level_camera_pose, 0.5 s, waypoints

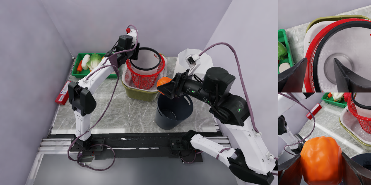R 116 440 302, -73 25 63, 66 45 59, 65. L -28 571 639, 28 42 86, 95 -1 -30, 53. Camera 864, 2 86 51, 100 -2 0
R529610325427525563566545559065 L493643410528542586595499470053

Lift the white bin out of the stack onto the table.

R529610325426524563566545560025 L492644411528542586595498470053
